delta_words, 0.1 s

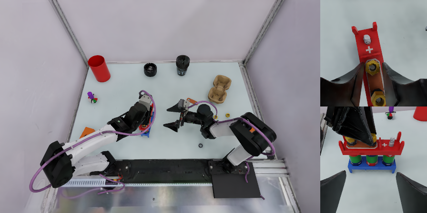R 24 819 414, -98 4 20, 20 0 98, 87. L -88 819 434, 29 57 77, 93 2 -37, 31. Camera 969, -1 86 51, 100 2 0

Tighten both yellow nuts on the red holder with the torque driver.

R open 1 L left 5 up 15 near 5 tipnear 2 tipleft 2 close 1
